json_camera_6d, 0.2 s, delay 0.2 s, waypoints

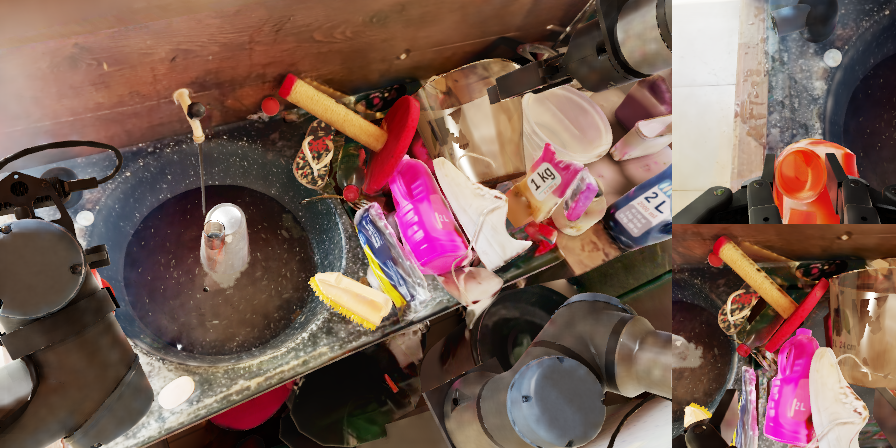R 239 -177 624, -36 3 93, 89 -29 35, 88. L -380 60 625, -48 9 87, 84 -22 49, 36. Camera 982, 21 -46 -86
{"right": {"position": [0.239, -0.177, 0.624], "rotation": [-0.279, -0.957, -0.078, 0.892, -0.288, 0.349], "gripper": 0.088}, "left": {"position": [-0.380, 0.060, 0.625], "rotation": [-0.236, -0.971, -0.035, 0.845, -0.222, 0.487], "gripper": 0.036}}

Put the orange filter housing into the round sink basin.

{"right": {"position": [0.239, -0.177, 0.624], "rotation": [-0.279, -0.957, -0.078, 0.892, -0.288, 0.349], "gripper": 0.088}, "left": {"position": [-0.364, 0.053, 0.621], "rotation": [-0.228, -0.973, -0.034, 0.840, -0.214, 0.499], "gripper": 0.000}}
